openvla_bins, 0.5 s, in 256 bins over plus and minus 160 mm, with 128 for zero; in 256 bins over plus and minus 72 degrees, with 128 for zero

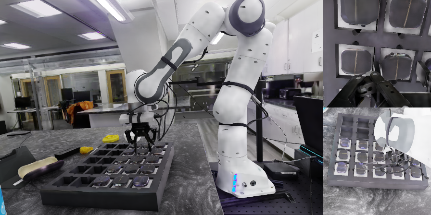R -83 189 790, 9 99 13, -99 7 10, 57. Camera 349, -8 -99 -13

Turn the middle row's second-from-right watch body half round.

128 127 128 128 128 128 92
